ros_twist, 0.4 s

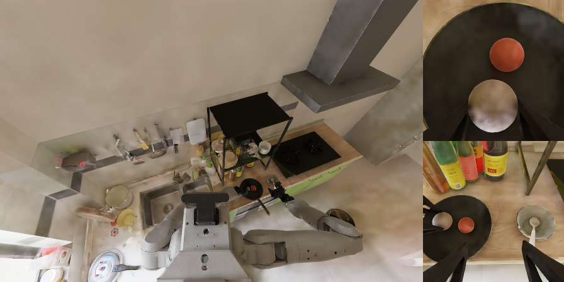R 459 -527 209, 77 27 -58, 33 -94 1, 62. L 508 -340 52, 34 -57 -75, -86 -51 -1, 53. Camera -57 -39 1540, 62 1 -79, -1 -100 -3

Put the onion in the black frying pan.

right_twist: {linear: {x: 0.000, y: 0.000, z: 0.000}, angular: {x: 0.00, y: 0.00, z: 0.00}}
right_gripper: {position: 0.062}
left_twist: {linear: {x: 0.006, y: 0.006, z: -0.013}, angular: {x: -0.01, y: 0.00, z: 0.00}}
left_gripper: {position: 0.046}
